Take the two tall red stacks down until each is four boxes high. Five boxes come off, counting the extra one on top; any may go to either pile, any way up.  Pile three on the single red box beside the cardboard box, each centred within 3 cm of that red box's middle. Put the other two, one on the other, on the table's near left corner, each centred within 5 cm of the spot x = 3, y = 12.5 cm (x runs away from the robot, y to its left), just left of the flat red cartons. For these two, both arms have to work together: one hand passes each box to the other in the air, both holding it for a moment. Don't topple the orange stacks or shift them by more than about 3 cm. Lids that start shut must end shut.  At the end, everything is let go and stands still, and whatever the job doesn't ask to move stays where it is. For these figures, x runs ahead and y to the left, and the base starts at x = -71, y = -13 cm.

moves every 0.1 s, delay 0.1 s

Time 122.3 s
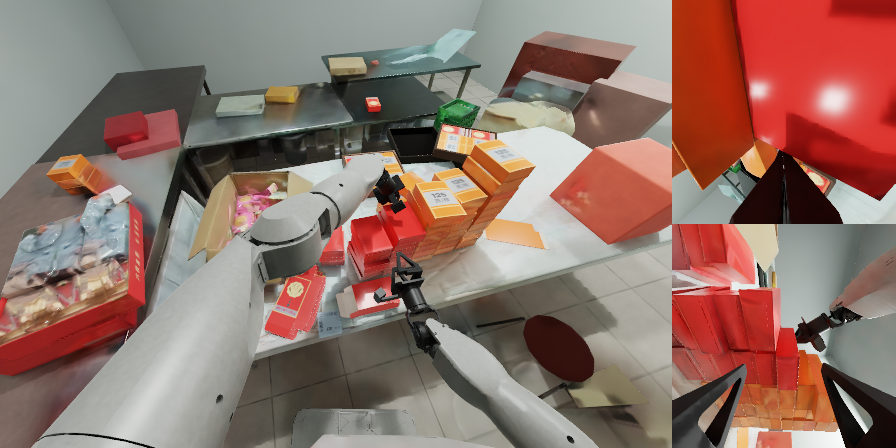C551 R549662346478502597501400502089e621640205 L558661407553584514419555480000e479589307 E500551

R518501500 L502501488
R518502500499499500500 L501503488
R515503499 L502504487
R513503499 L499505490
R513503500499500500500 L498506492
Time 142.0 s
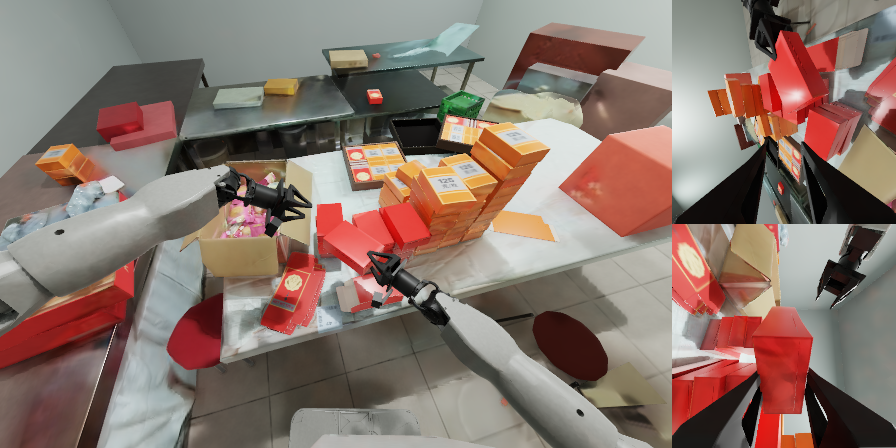C551 R520647339424501565500400501041e623638214 L479621358584553511447585493043e374575263 E500551

R493498495500492501490 L476506482500500497500
R493499496499493500490 L476508482500499496511
R489499493499490500490e506493515 L477507477501501492511e486491475
R487499492499487500490e505493518 L474510469500502491506e485490472
R494497497500492501490 L476511480
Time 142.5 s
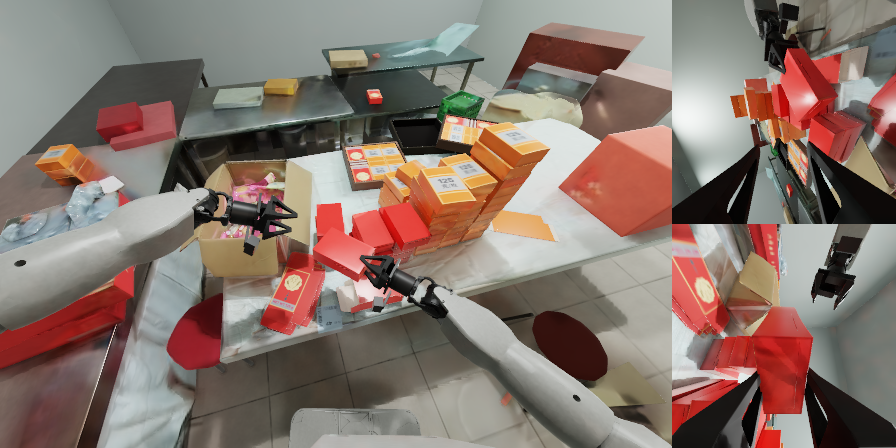C551 R514648335414501550499400502041e625636220 L470622347591541509459591496056e367574251 E500551

R494497500500493501490 L480509485500499494511
R488499495500490501490 L484513480501500489511
R485499494500488501490 L481526472499501490506
R491498497500492501490 L483527477497501496500
R489498498499492500490 L485525482499500494510
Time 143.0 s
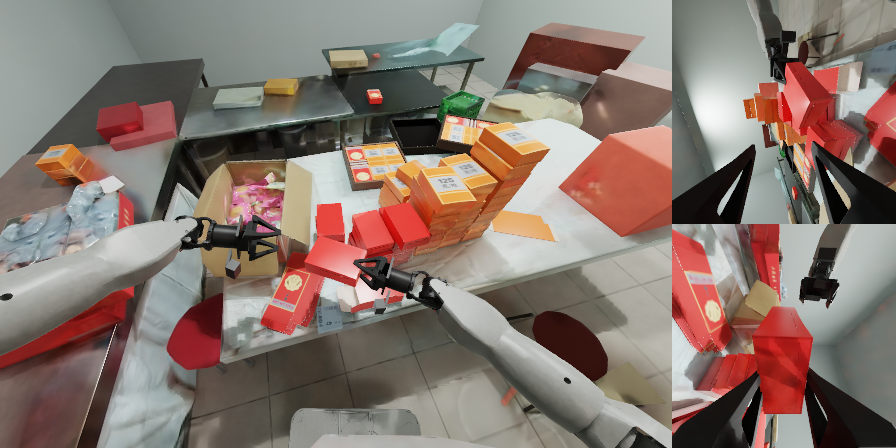C551 R510649333406501535499400501041e625635227 L461629337596528508472596497066e364574243 E500551

R486498496499490501490 L489522484501500490510
R483498496500488501490 L489531479500501489506e502507498
R488497497500492501490e500493519 L493530482498501495500e502503501
R487497497500491501490e502491523 L499525485500501494508
R486496496500488501490 L501514491503500488508
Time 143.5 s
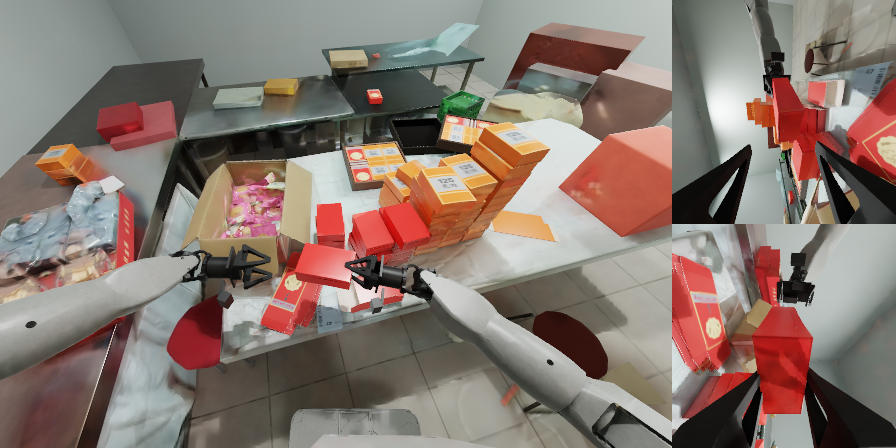C551 R503649330402500519500400501041e623634235 L455642328599514508486599497077e364577240 E500551

R487496499500488500490 L501525486501501489505
R486496501500489501490 L513531482498502496500
R481497495500487502490e496486534 L523516491
R480498492499488501490e500482537 L526501499500500497500
R490497498500492500490e505481531 L517496502
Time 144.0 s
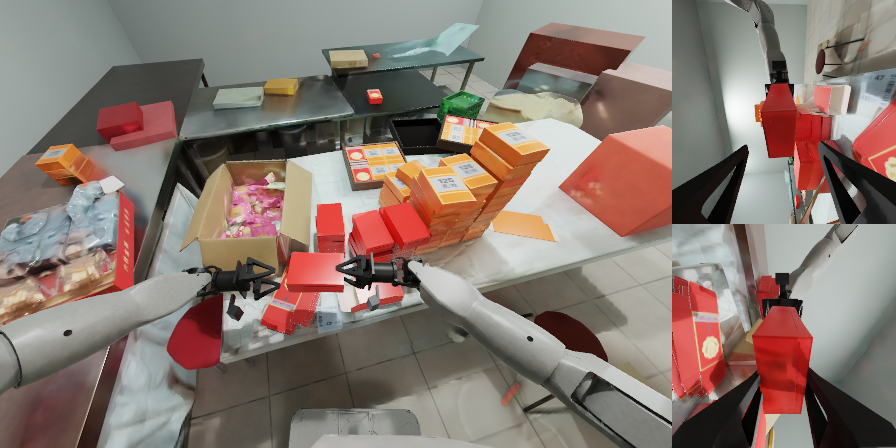C551 R496651327400500499500400502041e621632246 L459650324600502507498600499083e367584242 E500551

R499491508 L512500499499501499493
R504491510 L511500499499500500493
R503497503e509487511 L512500499
Re510485512 L510499499
L510500499
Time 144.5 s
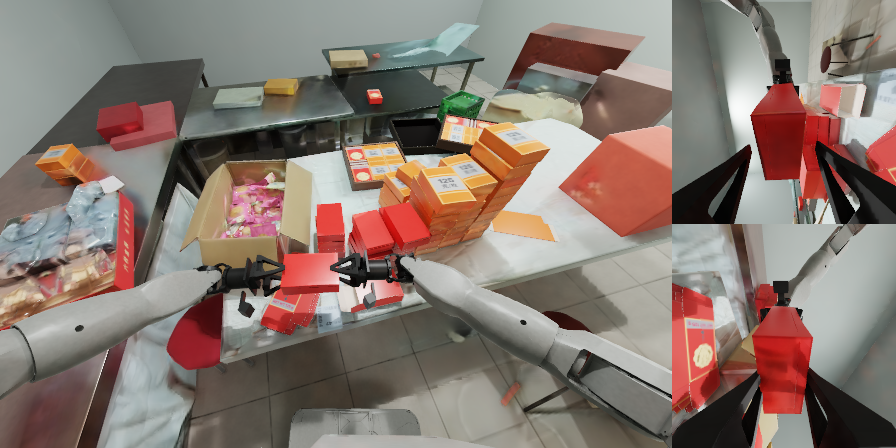C551 R494650327400499494501400501041e622626255 L465649325600500507500600500076e368586244 E500551

R502492506 L509500499e503506498
R500497501e507486512 L509499499e503506498
R499503496e509484513 L509501496
R501501500 L506505494498501500460
R502494506 L503502496499501500460
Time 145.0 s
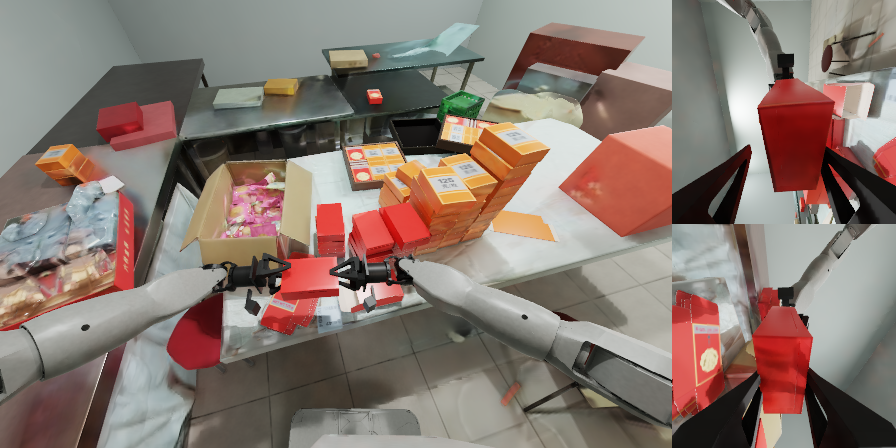C551 R494650326400499493500400502041e624623258 L469648326600500508500600501069e369588244 E500551

R500497501 L501501497499500500464
R499502496 L500500498499500500484
R499501497 L500501497499500500485
R499501498 L500500498500500500485
R500500499
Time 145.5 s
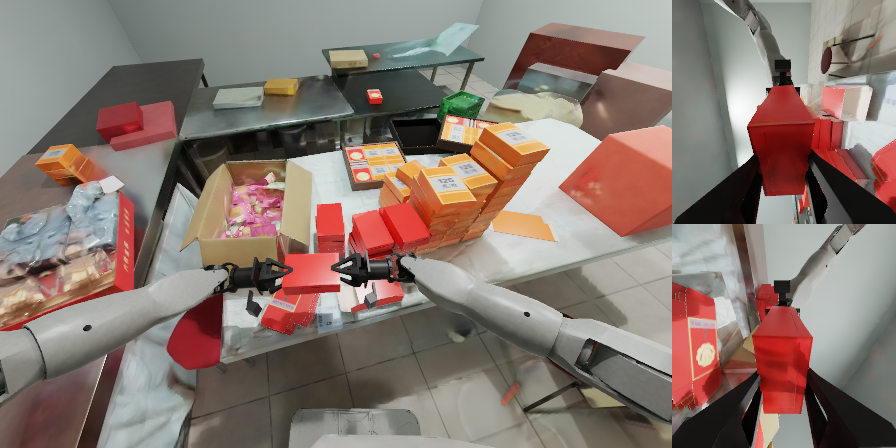C551 R495649328400499494501400501041e625622259 L470649326600500507500600500041e370588244 E500551

hold
hold
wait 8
R500499500500500500518
R500499500500500500518
R500499500500500500514
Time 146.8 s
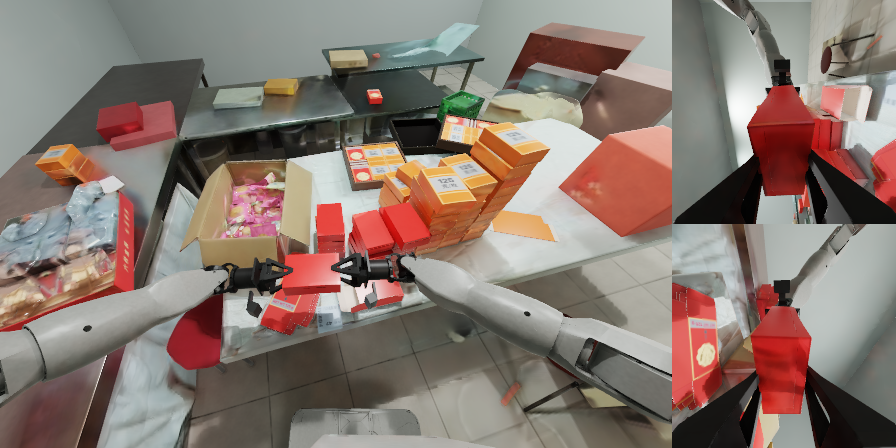C551 R495649328400499494501400501050e625621259 L470650325600501507499600500041e370588244 E500551

L500496501
L500496501
L500496501
L500497501
R501500500500500499521 L499497501
R503500500500500500521 L499498501
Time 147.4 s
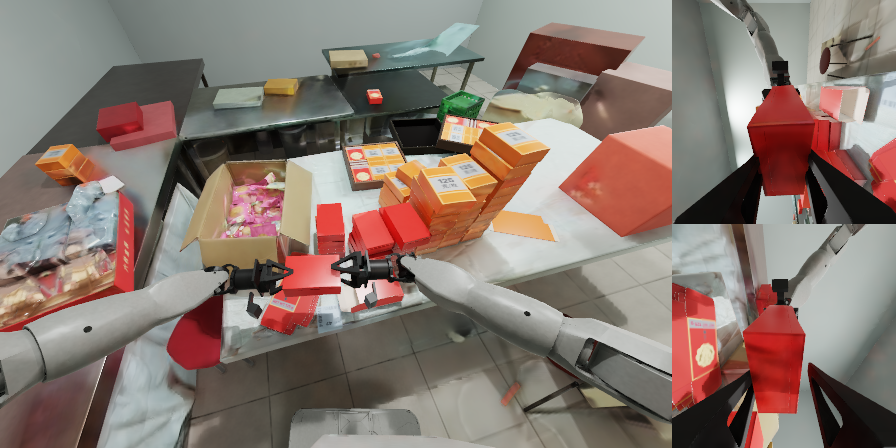C551 R495649328400498494501400501062e626621259 L470650325600501507499600500041e369588244 E500551

R514499501500500500518 L486499495500494500490
R524499501500500500508e520480503 L472501490499488500490
R528502502e523477504 L466505486498488501490
R535500508501504498506 L468512484498486503490
R538495511501508499506 L474512485498482503490
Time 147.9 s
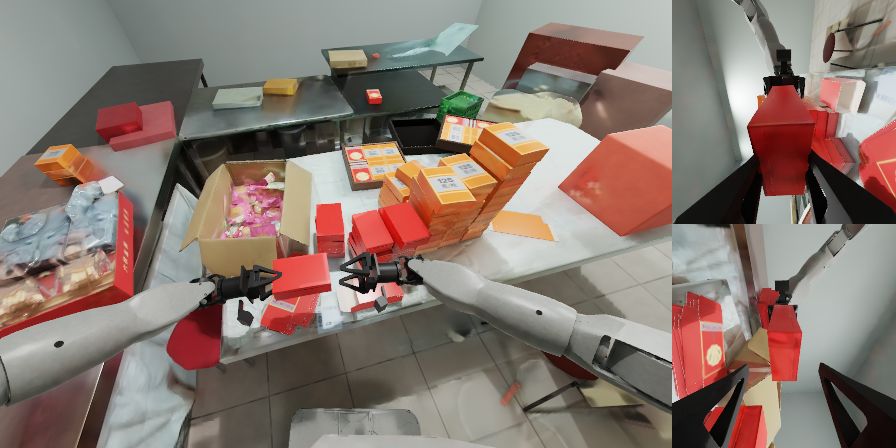C551 R502650327400498493501400502084e631616259 L461650323598501522500600500041e365584237 E500551

R526499503500505499500 L487507487498489501490
R523503500499507499500e519486491 L488510486498489501490
R523503500499511500500e520486487 L487512488498484502490
R524502500500512500500 L484511486498481501490
R525500504500513500500 L480516481497482503490e494491476
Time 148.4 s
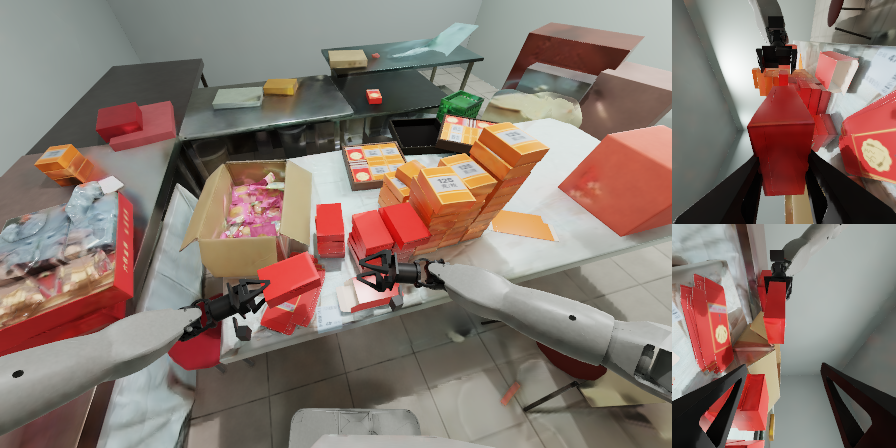C551 R514649329400499508501400501088e641610254 L454654319587502548499600498041e361579227 E500551

R525503503499513499500 L481516482496482503490e495493478
R523505500499513499500 L481515482497479502490e496493480
R522504499499513500500 L480518479496478502490
R522505499499513499500 L482519477496481502490
R523505500499512499500 L484515481497482502490
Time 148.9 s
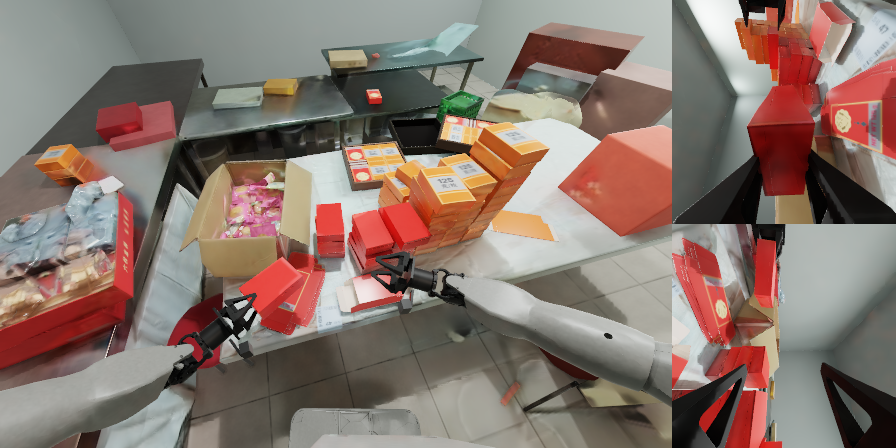C551 R526649332405499532501400500088e648607245 L444662312565508576498600492041e359576219 E500551

R523503500499512499500 L484511485498481501490
R522503501499513500500 L485511485498482502490
R522503500499513500500 L485513483498483502490
R522505499499513499500 L486514482498483501490
R522504499499513499500 L487515483497482501490
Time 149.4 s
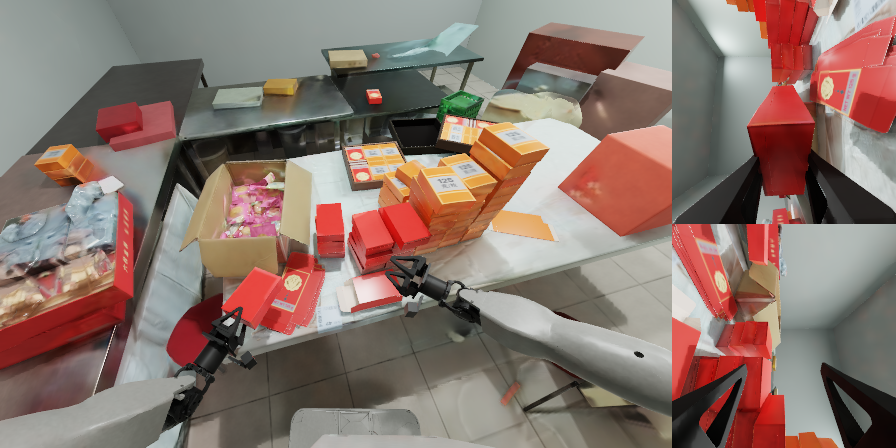C551 R536651334415500552500400500088e654605237 L433668306534511593498599489041e359577215 E500551

R522503500499512500500 L489515484497482501490
R522502500499512500500 L489514485498482501490e507519485
R522503501499513500500 L489519488498483501490e511527476
R522503500499513500500 L485527486497479501490e516537466
R518504501499511500500 L483543485494477501490e521546465
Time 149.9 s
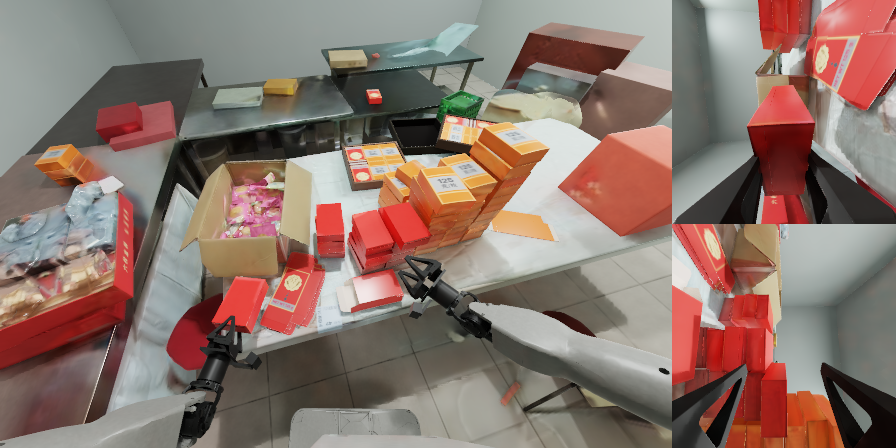C551 R547652335429500570500400501088e657602231 L427673303509514599501599486041e362584212 E500551

R514503501499509500500 L482556486492476501490e527554464
R512502502500508500500 L482564489491476501490e533560463
R507500501500505500500 L486554489492480501490e530551465
R510502504499507499500 L490550488493486500490e528544467
R515503507499511500500 L494545487495491500490e526537470
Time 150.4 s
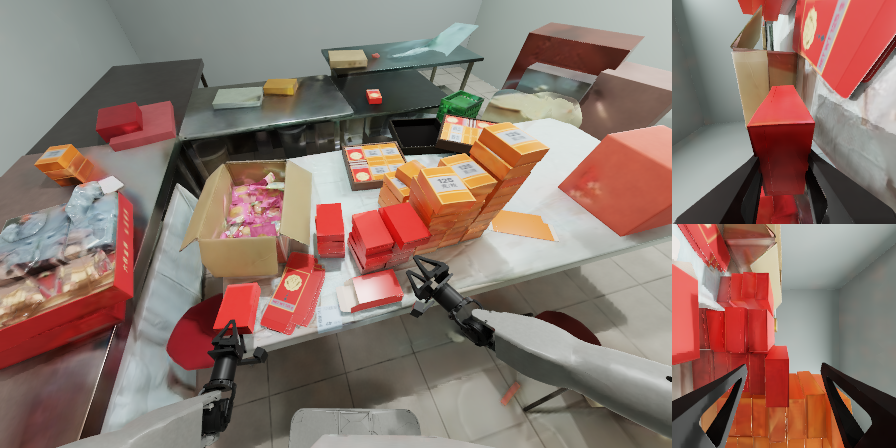C551 R553653337440500580500400501088e657603228 L423685304489519598503598482041e367597205 E500551

R516504510500513500500 L499531489492496499518e515519479
R513506510499513500500 L502517492488499498518
R512505512499512500500 L503500499488501498531
R510504513500512501500 L497494508488501499519
R512505514500513500500 L496493509486501499523e489481507
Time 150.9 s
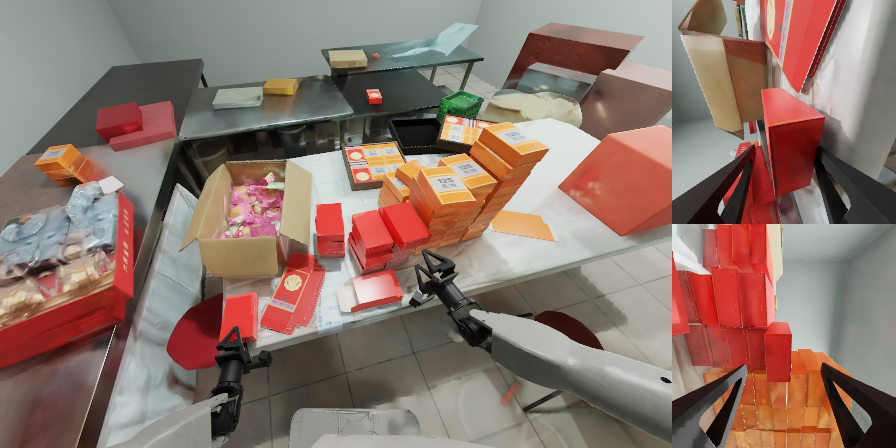C551 R562654343459501591500400500088e656605227 L423697300484537592508593464070e371602199 E500551

R511506513499513500500 L497493508485501498515e488480508
R505504507499507501500 L501494491491501499509
R500502502 L505499472496501500500
R499502499 L506490468501506501500
L508481469503512500500
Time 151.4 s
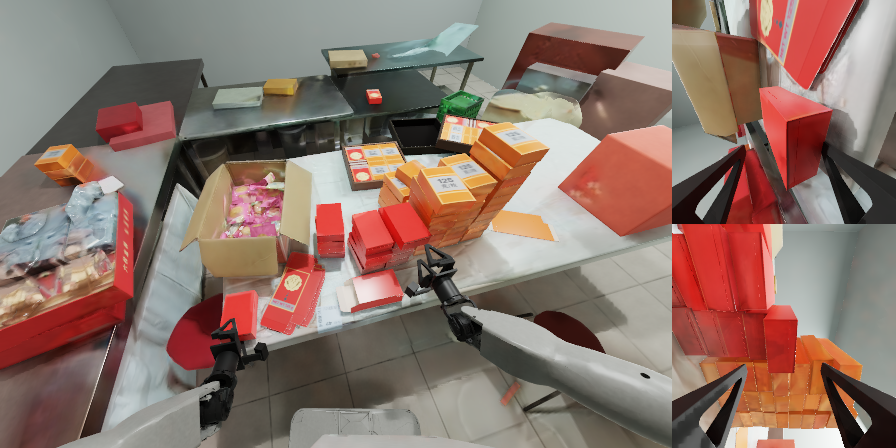C551 R565655347471500596500400500088e653609228 L423692299486549586510587452089e366594201 E500551

L501483482502509501500
R501501498 L496480490503508502500
L501477491505510501500
L504477488505511501500
L499490490501506502500
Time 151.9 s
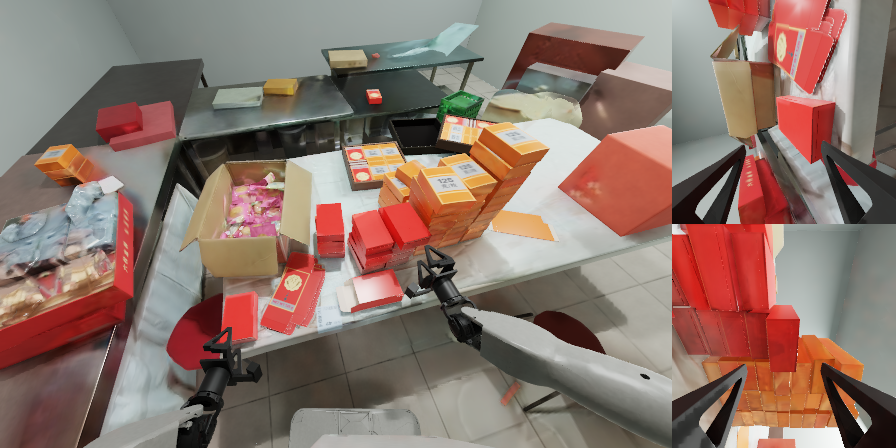C551 R565656347471501596500400501088e653610228 L425681292500541591503591459089e361582201 E500551

L500493491501505501500
L502490493502506500500
L503490491501506501500
L499492493501505502500e497487498
L501493494501504501500e498491497
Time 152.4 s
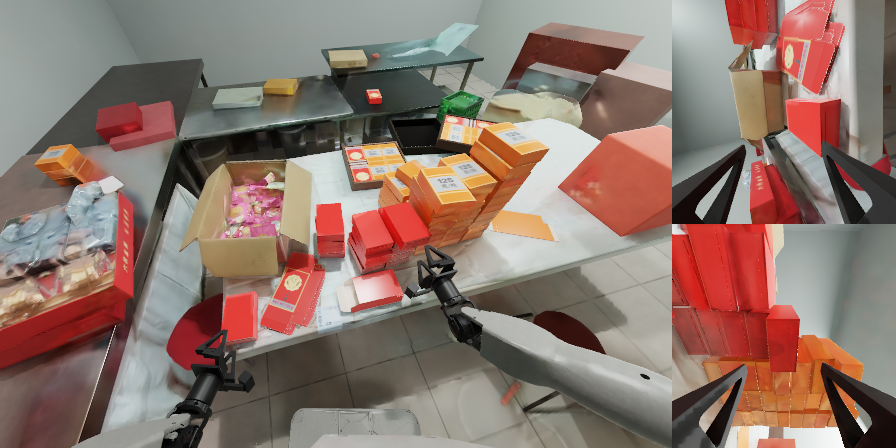C551 R565656347471501596500400501088e653610228 L425676290507536593499593464089e359575202 E500551

L501497490500504500500
L502499488499504500500
L500496493500504501500
L501495495500503501500
L501498496
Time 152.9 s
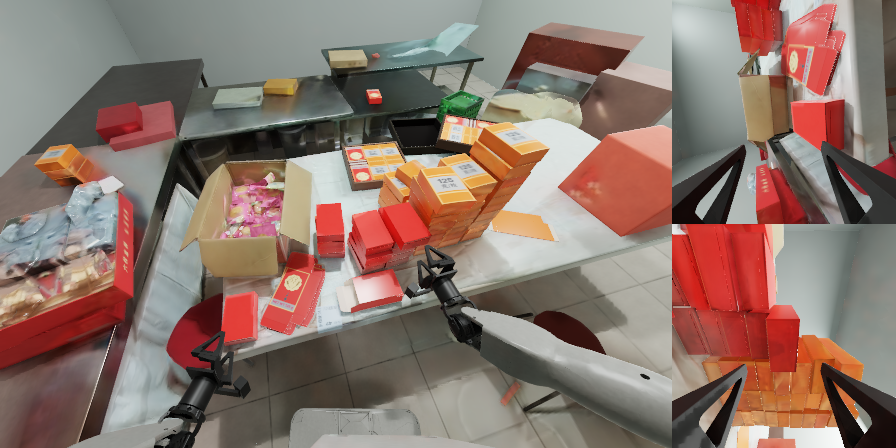C551 R565656347471501596500400501088e653610228 L425672288512534593497594466089e358572202 E500551

L501501496
L501502497
L500502497
L500502497
L500502497
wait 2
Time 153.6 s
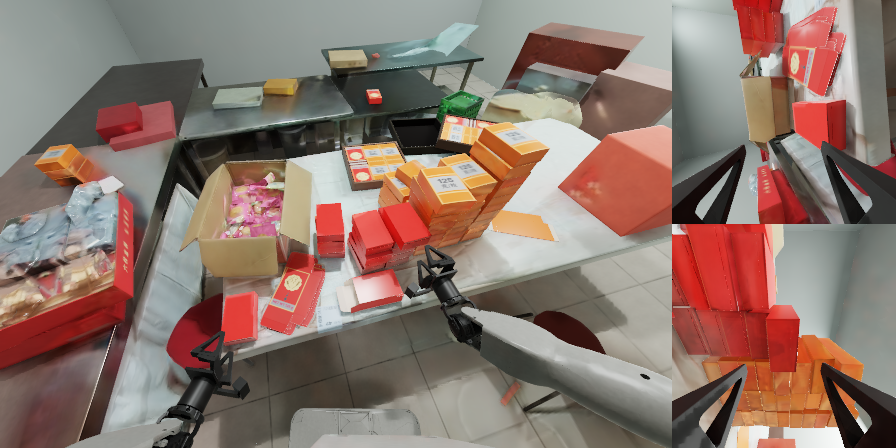C551 R565656347471501596500400501088e652610228 L426672288513533593497594467089e358570203 E500551

hold
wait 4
R495499515500500500486 L502493504502505499500
R491499529500499500486 L504488508503510499500
R489497534500499500493 L501487510503510499500
R487491533502499500495 L500484514504512499500
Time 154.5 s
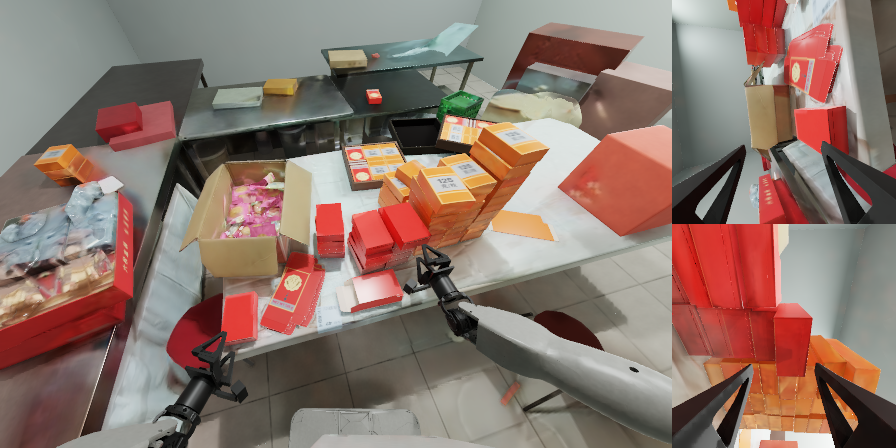C551 R565658353471503596500400503074e650612230 L427670288522532592495595468089e357568204 E500551

R488493530501500500495 L503481516505515498500
R492496519500500500460 L502479519506515498500
R496496508501500500460 L501479519506515499500
R499497502501500500472 L502479517506515498500
R500498501500500500485 L502479517506515498500
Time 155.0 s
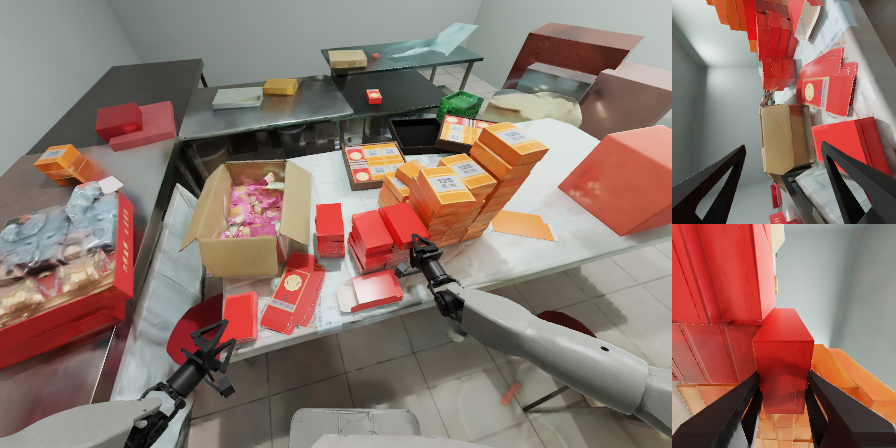C551 R560656362471501596501400502042e645615237 L430663294547524585492597477089e356561208 E500551

R500496500501500500485 L500486513504509499500
R499489500501500500485 L501486512504509499500
R499482500 L504483512504513498500
R499477500 L503480516506515498500
R500474502 L501477521507515498500
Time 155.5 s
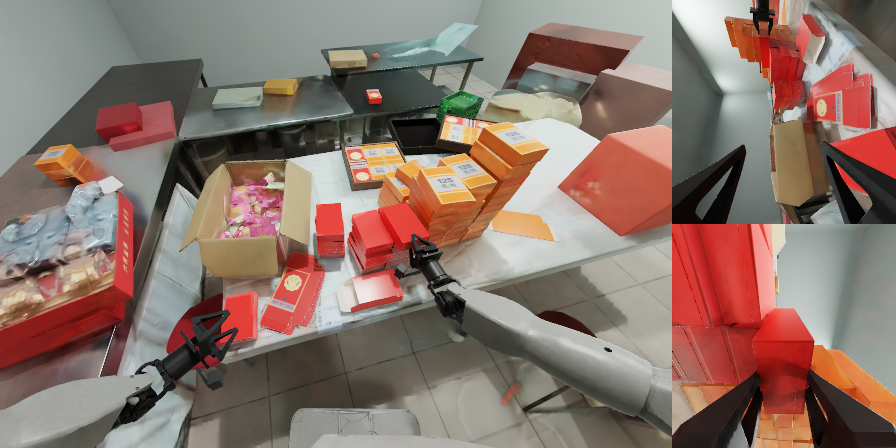C551 R559655361470503595501400503042e646614237 L432656298566517573491598485089e355558210 E500551

R501480504 L500486513504508499500
R501487503 L499493507
R501493502 L501497501
R501494501 L501498500
R501495501 L501497501
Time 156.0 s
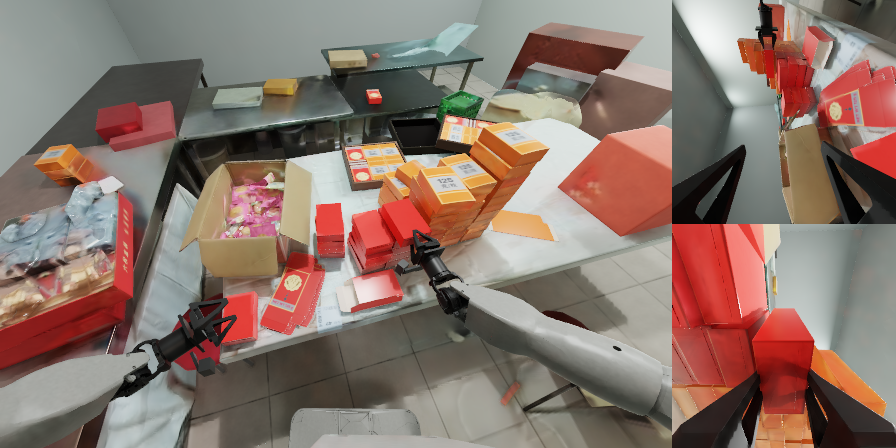C551 R559650362470502595501400503042e647613237 L432651303574513566490599492089e355558211 E500551

R501495501 L500498501
R501495501 L500498501
R501495501 L500498501
R500496501 L500498501
R500497501
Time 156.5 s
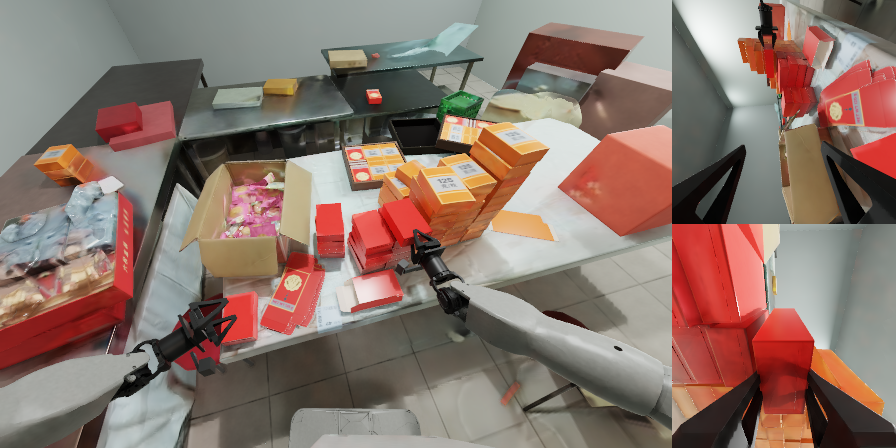C551 R559650362471502596501400502042e648612237 L432651303574513566490599491089e355559211 E500551

R500497501
R500498500
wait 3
R492497490500492500490 L505498505500505499500
R485496480500484500490 L511498511501510498500
R483496474500481499490 L513497516502512498500
R486496476500482499490 L513496517502511498500
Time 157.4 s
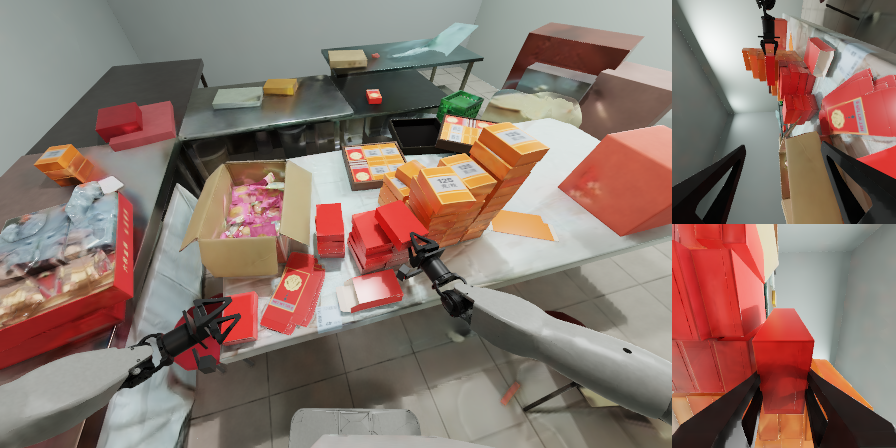C551 R555649357458501591501400502042e650610236 L435651305580511559492599492089e356563211 E500551

R483495477500482499490 L513497515502511498500
R480495478500482500490 L513497516502511498500
R477496479500482500490 L512497517502511498500
R475497480500481500490 L512497517502511498500
R473498481500481500490 L513496518502511498500
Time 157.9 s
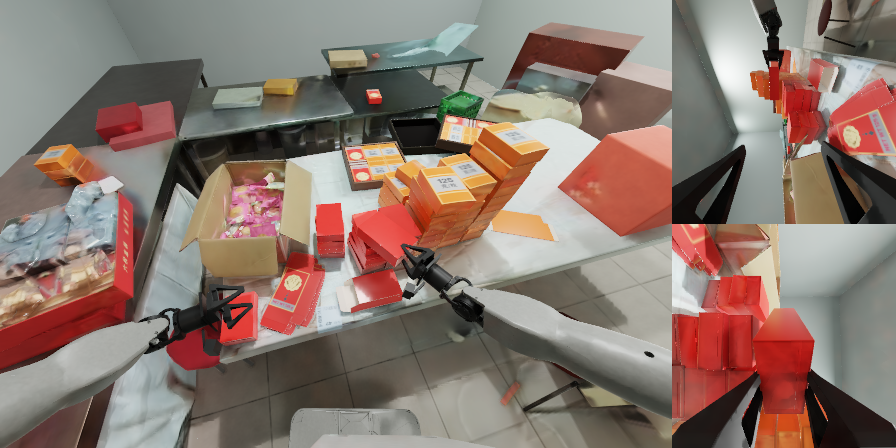C551 R544647345430501572500400502042e654605236 L441651311591507541495600495089e360578211 E500551

R472498484500482500490 L514496518502511498500
R468499486500483500490 L513495518502511498500
R463499487499482500490 L513495517502511498500
R473499492499488500490 L508495512502506499500
R474499494500489501490 L510496512501506499500
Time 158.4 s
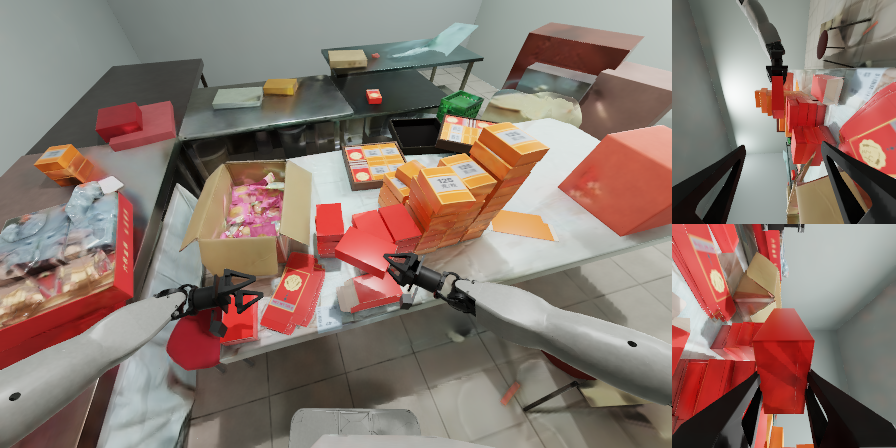C551 R530648337412502547498400502042e651605242 L448650318597504523497600498089e366593217 E500551

R469501492499487501490 L512498510500509498500
R474501493499489500490 L511498512502507499500
R471500494500488500490 L516495513502505498494
R465498490500485501490 L520497509501507499494e508506522
R472499494499489500490 L514498508501505500500e504499521
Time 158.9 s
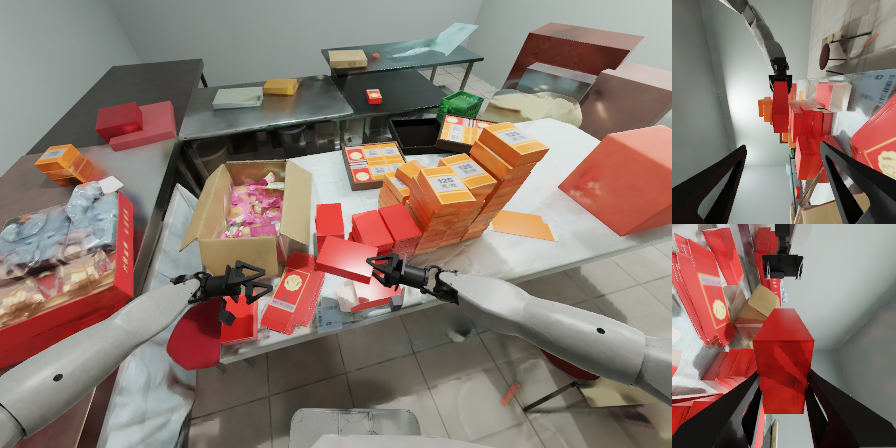C551 R518648333404502528498400501042e645609249 L454650321599500511500600498085e371601223 E500551

R471499494499489500490 L516495509502503500500
R467500490499485501490 L516493511
R474501494500488500490 L513495506
R474498495500490501490 L513499501500501500496e500495510
R476497492499490501490 L512499500e498492511
